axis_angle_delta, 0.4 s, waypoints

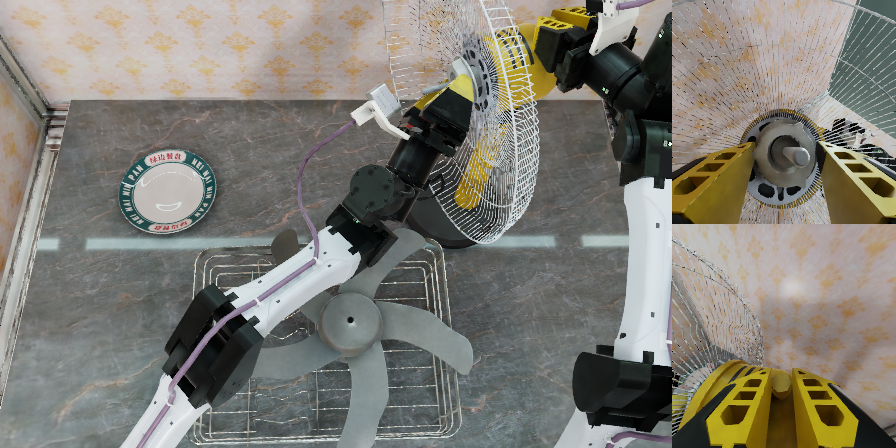R 540 -264 458, 86 49 -16, 50 -87 0, 17. L 499 -156 384, 75 -46 48, -58 -10 81, 58. Camera -27 -4 1029, 44 0 -90, 2 -100 1

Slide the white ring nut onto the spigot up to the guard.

right position: 0.1 0.0 -0.3; rotation: 0.10 1.00 0.02 1.1; gripper: 0.0
left position: 0.1 -0.1 0.0; gripper: 1.8
